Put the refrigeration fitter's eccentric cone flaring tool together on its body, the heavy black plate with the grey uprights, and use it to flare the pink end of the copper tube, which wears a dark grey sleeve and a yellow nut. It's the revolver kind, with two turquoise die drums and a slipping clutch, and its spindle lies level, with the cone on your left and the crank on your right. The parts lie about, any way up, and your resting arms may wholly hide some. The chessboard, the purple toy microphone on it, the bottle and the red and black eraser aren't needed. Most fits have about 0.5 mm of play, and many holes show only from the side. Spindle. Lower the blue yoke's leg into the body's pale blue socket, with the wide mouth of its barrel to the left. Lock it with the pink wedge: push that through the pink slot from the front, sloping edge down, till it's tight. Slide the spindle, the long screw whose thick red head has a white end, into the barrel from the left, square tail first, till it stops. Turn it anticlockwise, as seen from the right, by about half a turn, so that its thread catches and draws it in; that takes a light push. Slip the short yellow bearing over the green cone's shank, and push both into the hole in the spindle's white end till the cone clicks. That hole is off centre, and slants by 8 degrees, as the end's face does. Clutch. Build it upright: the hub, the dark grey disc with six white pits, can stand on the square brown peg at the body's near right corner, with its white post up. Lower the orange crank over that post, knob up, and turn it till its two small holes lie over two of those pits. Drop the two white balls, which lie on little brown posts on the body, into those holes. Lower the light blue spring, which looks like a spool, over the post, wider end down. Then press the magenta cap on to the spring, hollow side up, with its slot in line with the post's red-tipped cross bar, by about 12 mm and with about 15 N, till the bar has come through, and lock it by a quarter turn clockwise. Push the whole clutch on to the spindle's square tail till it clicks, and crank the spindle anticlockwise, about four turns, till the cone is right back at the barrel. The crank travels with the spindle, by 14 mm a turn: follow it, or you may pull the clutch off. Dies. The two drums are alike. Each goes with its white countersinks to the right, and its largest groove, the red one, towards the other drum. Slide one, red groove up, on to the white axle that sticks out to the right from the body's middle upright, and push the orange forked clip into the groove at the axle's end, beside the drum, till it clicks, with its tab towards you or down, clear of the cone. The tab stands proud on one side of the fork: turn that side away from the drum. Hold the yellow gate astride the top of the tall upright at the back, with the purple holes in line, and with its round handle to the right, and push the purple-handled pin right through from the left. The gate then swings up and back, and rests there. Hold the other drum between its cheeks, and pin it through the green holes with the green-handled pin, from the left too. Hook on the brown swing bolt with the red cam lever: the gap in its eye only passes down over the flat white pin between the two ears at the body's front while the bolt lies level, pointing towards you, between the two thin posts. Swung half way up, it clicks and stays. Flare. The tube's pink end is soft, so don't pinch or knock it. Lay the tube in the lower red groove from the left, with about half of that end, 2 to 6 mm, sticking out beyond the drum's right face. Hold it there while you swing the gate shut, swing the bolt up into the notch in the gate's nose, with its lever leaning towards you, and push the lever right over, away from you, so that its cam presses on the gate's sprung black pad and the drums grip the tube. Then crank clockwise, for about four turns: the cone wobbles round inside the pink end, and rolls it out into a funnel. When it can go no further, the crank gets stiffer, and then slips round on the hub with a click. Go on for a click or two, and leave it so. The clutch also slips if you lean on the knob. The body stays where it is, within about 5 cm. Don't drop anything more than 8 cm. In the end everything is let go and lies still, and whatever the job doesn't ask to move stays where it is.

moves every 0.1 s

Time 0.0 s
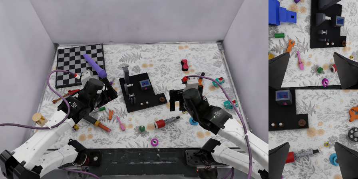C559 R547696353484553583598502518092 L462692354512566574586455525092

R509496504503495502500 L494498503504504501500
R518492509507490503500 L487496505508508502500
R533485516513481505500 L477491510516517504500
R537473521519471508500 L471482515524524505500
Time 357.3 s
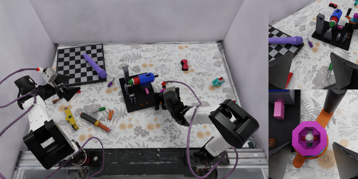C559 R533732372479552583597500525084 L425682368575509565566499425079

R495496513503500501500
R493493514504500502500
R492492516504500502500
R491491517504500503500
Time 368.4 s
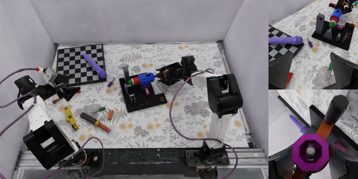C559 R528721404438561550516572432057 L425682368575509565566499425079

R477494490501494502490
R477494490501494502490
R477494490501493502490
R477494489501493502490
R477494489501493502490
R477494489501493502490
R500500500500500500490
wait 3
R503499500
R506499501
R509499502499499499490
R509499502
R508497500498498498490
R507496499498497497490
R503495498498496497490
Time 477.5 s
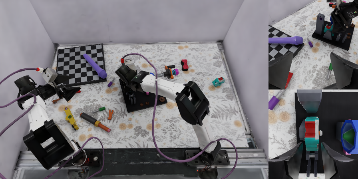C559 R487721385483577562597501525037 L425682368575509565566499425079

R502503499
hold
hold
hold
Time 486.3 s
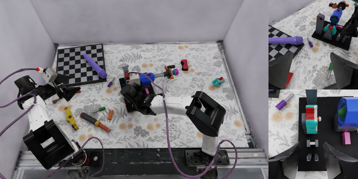C559 R489717375478551583597502524046 L425682368575509565566499425079

R517486505497498498500 L509510497491497505500
R532473508495496496508 L516520494482494510495
R542462510492493495508 L521528490474490513495
R553457511490490493510 L523536488467487516492
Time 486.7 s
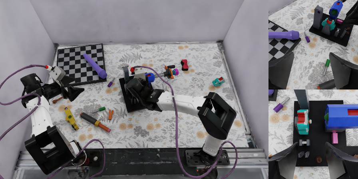C559 R498708376478553582597502525054 L431685367572524565567497426074

R556459509488487491505 L520542487463484518495
R553461505487484491509 L517548486460481519492
R550460503486482493506 L513549486459479520495
R550460501487480495510 L510545486461477522492
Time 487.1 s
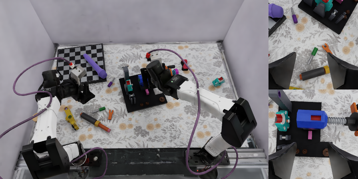C559 R517694380477562575595499530064 L442698362561557554574484434065

R551461499487479496506 L508540488463477523495
R551462496488477499509 L507538491464476524492
R550462494489475501506 L506537492464476525495
R551465492491474504510 L507536491465477525500
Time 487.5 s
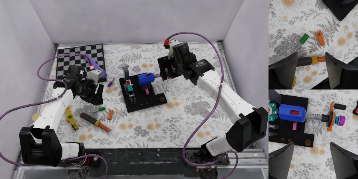C559 R537682383470569566592502540074 L450710358541585533584479451057

R551465490493472507507 L508533490466477525500
R550469487497471511505 L509531488467478525500
R547471485500470515500 L511530487468479526500
R542479482506470518500 L512529486468481525500
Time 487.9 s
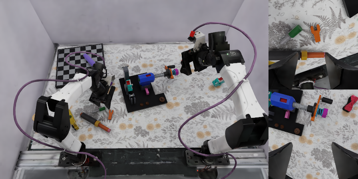C559 R556675382458570558586509550079 L455720355520598507593483468057

R537482481512471521500 L512527485469482525500
R531490481520473523500 L508520486474485522500
R528496479526475525500 L505514486479487519500
R523506477532478525500 L499504489487491513500
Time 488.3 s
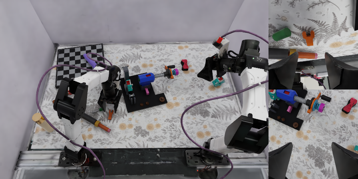C559 R575676376438554557575519564079 L462730352503598478599494484057

R522506482540482524500 L496498492493494510500
R514507486542486520500 L494495495497497507500
R508504489542489516500 L494495498499498506500
R501495495536491511500 L495496499500499505500
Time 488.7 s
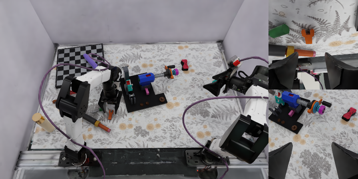C559 R581686369428526565569514571079 L462730350501597475599496488057

R499487499529492507500 L495496500500499505500
R500481503522492504500 L495497500500500505500
R500481502515493504500 L497498500500500503500
R499486500509494505500 L498500499
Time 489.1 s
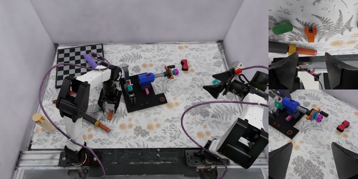C559 R581684369426515566567501574079 L461729351497597475599500488057

R499489499506495506500
R499491499505495506500
R499492498504496506500
R499494498503496506500
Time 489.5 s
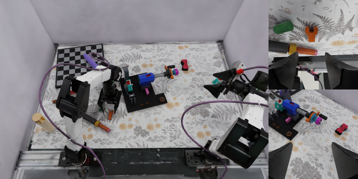C559 R581683370425512565566498575079 L460729351496597475599501488057

R498496498502496505500
R497498498500497505500
R497499498500498503500
R498498498
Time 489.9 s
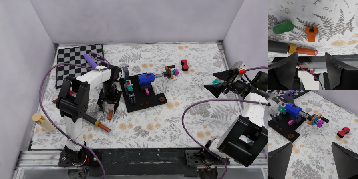C559 R581682369423508563563500577079 L460729351496597475599501488057

hold
hold
hold
hold
